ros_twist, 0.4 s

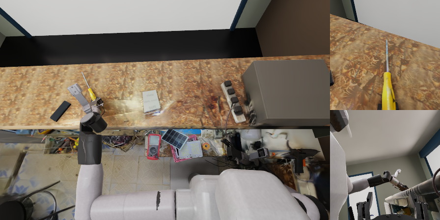R 206 -50 330, 19 76 63, 97 -7 -22, 70. L 466 647 350, 68 43 -60, 54 -84 0, 23. Camera 133 197 1074, 35 6 -94, 2 -100 -6

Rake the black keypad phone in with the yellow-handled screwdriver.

right_twist: {linear: {x: 0.000, y: 0.000, z: 0.000}, angular: {x: 0.00, y: 0.00, z: 0.00}}
right_gripper: {position: 0.070}
left_twist: {linear: {x: 0.001, y: 0.002, z: 0.001}, angular: {x: 0.00, y: -0.01, z: 0.00}}
left_gripper: {position: 0.044}
